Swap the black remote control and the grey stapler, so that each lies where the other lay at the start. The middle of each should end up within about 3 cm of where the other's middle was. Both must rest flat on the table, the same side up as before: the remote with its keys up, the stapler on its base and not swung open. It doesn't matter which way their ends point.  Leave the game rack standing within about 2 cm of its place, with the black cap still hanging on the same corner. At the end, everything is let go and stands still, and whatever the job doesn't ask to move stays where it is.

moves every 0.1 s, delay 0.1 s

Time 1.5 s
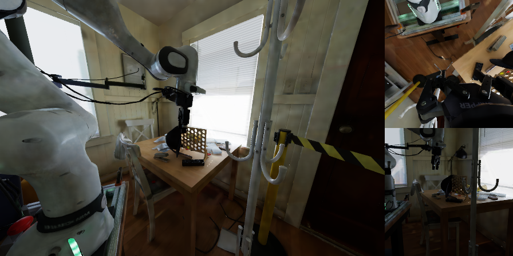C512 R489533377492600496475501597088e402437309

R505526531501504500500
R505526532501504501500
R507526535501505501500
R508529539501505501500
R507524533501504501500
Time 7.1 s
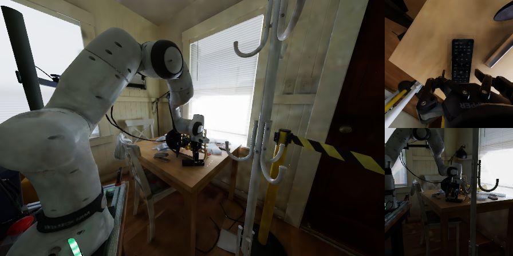C512 R506605433494600499491501600088e468463356

R502506501
R501503501
hold
hold
hold
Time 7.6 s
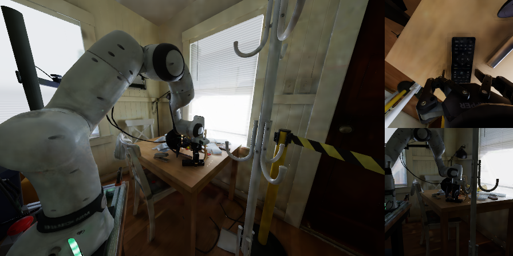C512 R507607434494600499491501600088e469464356

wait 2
R500500499500500499460
R500500499500500499460
R500500499500500500460
R499500499500500500460
R499500499500500500460
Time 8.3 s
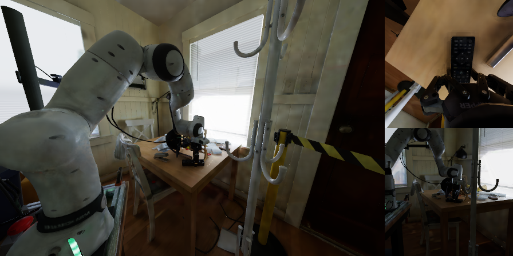C512 R507607434495600499491501600060e468464357

R499500499500500500460
R499500499500500500460
R499500499500500500460
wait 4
R502489494
R504478490
R504471489
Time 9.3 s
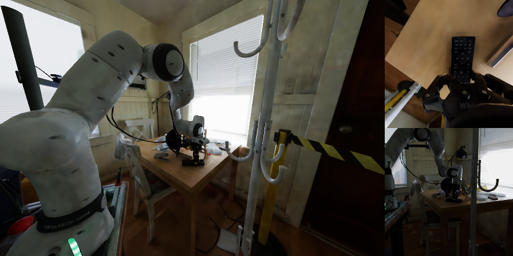C512 R507607434495600499491501600055e468464356

R504466489
R501471490
R497479491
R495486493
R494491494500500503490
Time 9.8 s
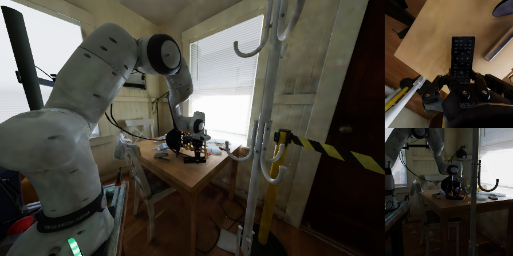C512 R510600432498600499492501600055e466460354

R495492495500500503490
R496491496500500503490
R496491497500499503490
R497492498
R498496499
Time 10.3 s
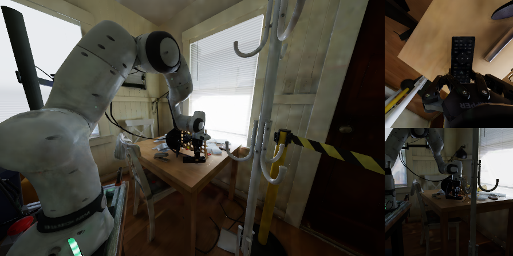C512 R509599431496600499492501600055e466459353

hold
hold
R500502501
R501502501
R501501502
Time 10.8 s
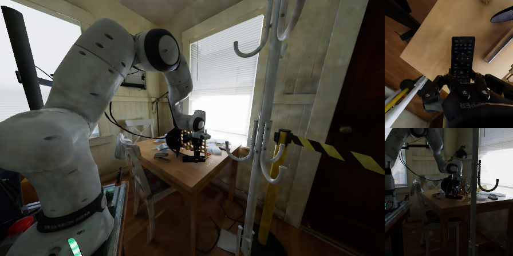C512 R508598430495600499491501600055e465458352

R501501502
R501501502
R501501502
R501501502
R501501502
R489502496501506500490
R477503490501511500490
R465502484500517499490
R457499478500521498490
R461494480500519498490
R461490477500521497490
